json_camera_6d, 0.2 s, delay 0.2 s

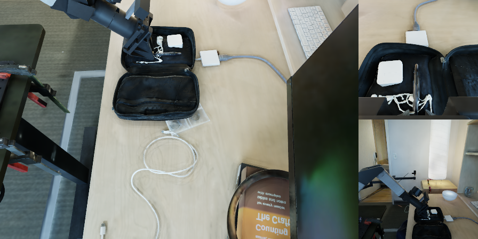R -86 -194 679, 76 30 58, 2 88 -48, 25. Camera 542, 1 -46 -89
{"arm": {"position": [-0.086, -0.194, 0.679], "rotation": [0.651, -0.372, -0.662, 0.019, 0.880, -0.475], "gripper": 0.025}}

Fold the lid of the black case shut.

{"arm": {"position": [-0.086, -0.172, 0.561], "rotation": [0.605, -0.365, -0.708, -0.011, 0.885, -0.465], "gripper": 0.036}}
